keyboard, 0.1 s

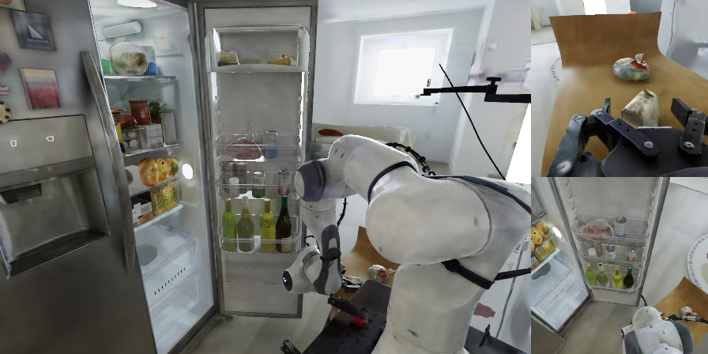R 367 753 914, 85 31 44, 46 0 -89, 88. Camera 1384, 0 32 95, 100 0 0

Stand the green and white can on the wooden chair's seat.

> a19 r17 w4 q2 x5
